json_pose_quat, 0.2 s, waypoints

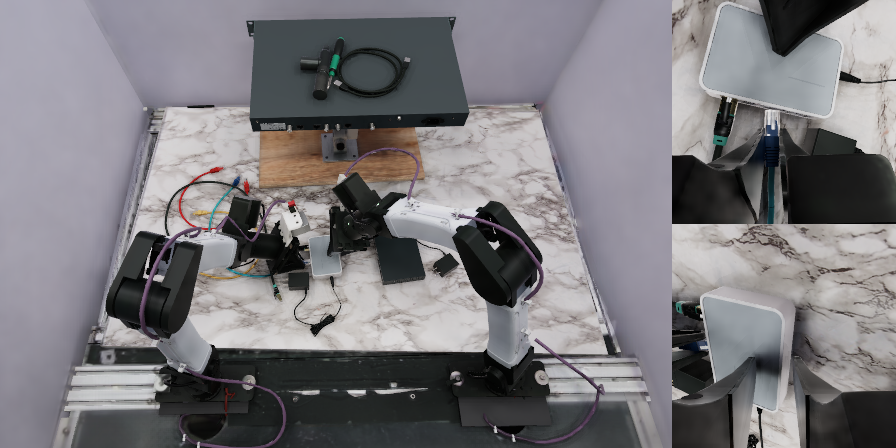R 298 26 32, 26 41 -87, 19 -91 -37, 30. L 272 116 23, 16 -81 -56, -92 -33 22, 13. Camera -156 40 965, 49 -1 -87, -2 -100 0
{"right": {"position": [0.298, 0.026, 0.032], "rotation": [0.204, -0.965, -0.064, -0.150], "gripper": 0.030}, "left": {"position": [0.272, 0.116, 0.023], "rotation": [0.343, 0.753, -0.464, 0.317], "gripper": 0.013}}

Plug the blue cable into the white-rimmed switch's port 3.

{"right": {"position": [0.295, 0.026, 0.028], "rotation": [0.200, -0.967, -0.064, -0.145], "gripper": 0.029}, "left": {"position": [0.278, 0.114, 0.027], "rotation": [0.337, 0.747, -0.469, 0.330], "gripper": 0.000}}
